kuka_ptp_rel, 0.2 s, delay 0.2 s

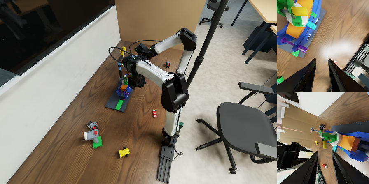R joints 0 90 52 -9 -62 23, 355 -101 180, 32 88 -35, 27 -44 -86, 34. L joints -35 102 93 -73 11 25, 281 18 176, 3 -23 -97, -87 -48 9, 30. Camera 117 508 782, 19 -59 -79, -95 -31 0

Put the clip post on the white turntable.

R: PTP_REL {A1 0.23, A2 0.92, A3 0.28, A4 0.30, A5 -0.53, A6 0.29}
R: GRIP(33.9)
L: PTP_REL {A1 -1.23, A2 -1.94, A3 -4.05, A4 0.38, A5 -0.88, A6 -0.99}
L: GRIP(38.6)
